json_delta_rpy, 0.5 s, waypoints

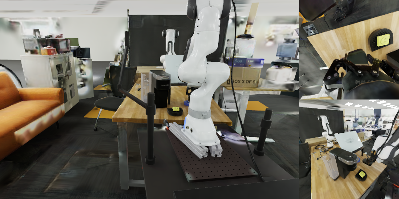R 393 -137 124, 14 -6 -99, 44 90 1, 80. Camera -837 387 556, 94 -12 -32, -13 -99 0

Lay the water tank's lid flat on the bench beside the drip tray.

{"arm": {"position": {"x": -1.4, "y": -9.1, "z": -93.9}, "rotation": {"roll": -2.0, "pitch": -2.5, "yaw": 0.4}, "grip": 0.76}}
